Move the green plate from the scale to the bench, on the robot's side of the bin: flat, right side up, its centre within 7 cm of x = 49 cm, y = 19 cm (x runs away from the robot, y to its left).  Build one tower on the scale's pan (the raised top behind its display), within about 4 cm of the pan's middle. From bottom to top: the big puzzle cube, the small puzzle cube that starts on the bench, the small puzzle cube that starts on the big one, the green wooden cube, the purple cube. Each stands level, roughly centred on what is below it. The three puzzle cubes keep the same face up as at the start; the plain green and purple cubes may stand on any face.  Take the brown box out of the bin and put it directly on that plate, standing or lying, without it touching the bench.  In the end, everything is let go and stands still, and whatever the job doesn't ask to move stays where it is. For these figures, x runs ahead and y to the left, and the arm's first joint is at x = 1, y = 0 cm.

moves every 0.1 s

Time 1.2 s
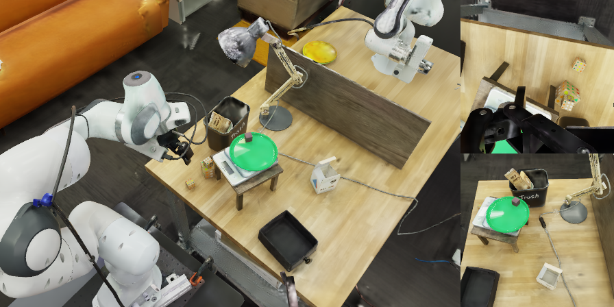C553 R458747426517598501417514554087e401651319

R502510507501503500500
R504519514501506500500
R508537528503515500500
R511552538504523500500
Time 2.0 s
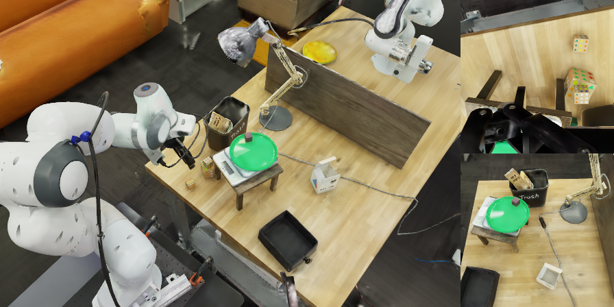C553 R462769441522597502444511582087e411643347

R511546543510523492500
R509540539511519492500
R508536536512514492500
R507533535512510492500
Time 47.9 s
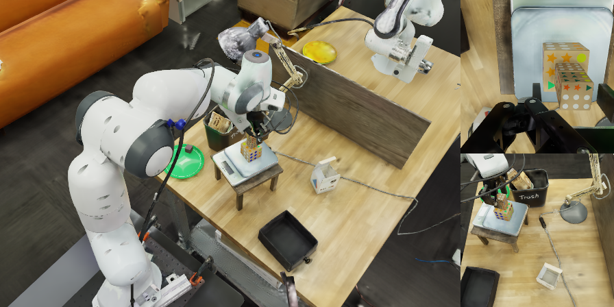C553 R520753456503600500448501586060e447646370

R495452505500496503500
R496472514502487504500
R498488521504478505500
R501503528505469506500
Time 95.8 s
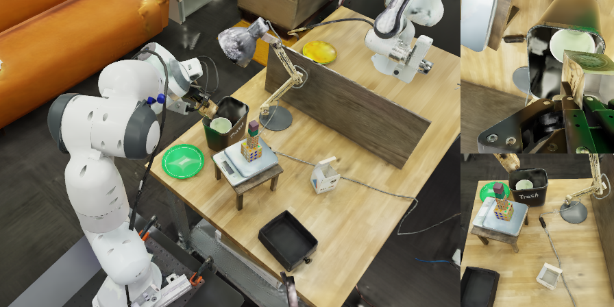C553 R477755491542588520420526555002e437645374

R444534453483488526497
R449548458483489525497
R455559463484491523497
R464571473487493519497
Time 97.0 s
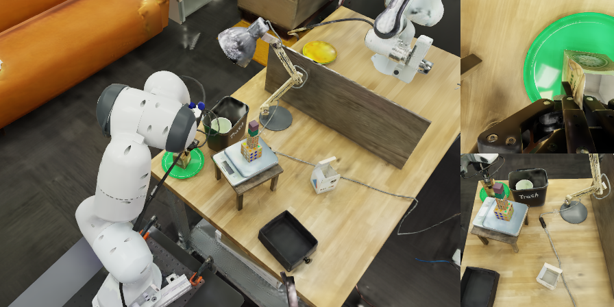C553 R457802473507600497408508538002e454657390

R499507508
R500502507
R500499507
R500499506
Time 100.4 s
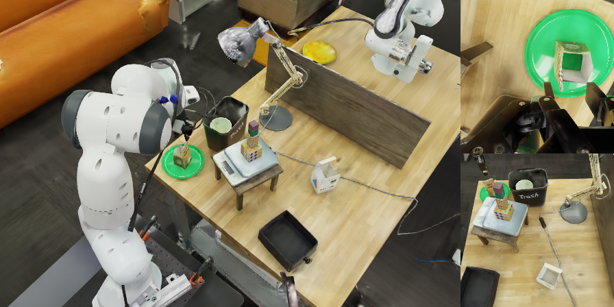C553 R455779475507600498408507539038e442648379

hold
hold
hold
hold
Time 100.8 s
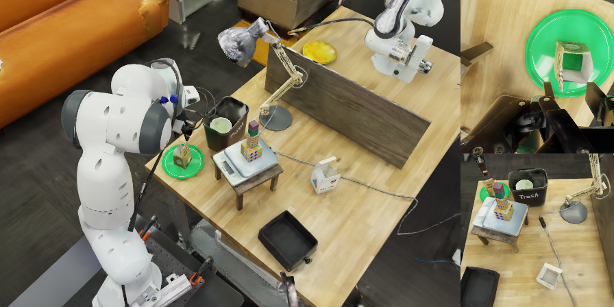C553 R455779475507600498408507539038e442648379

hold
hold
hold
hold
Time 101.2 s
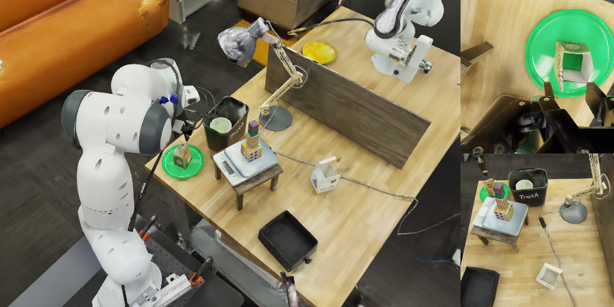C553 R455779475507600498408507539038e442648379

hold
hold
hold
hold
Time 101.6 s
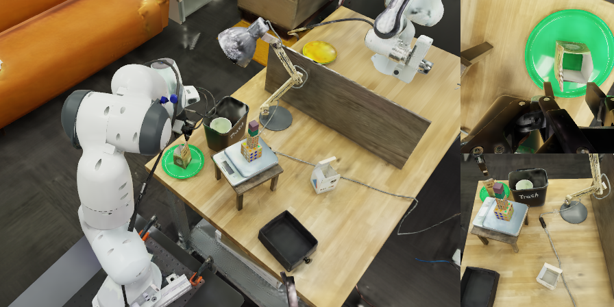C553 R455779475507600498408507539038e442648379

done
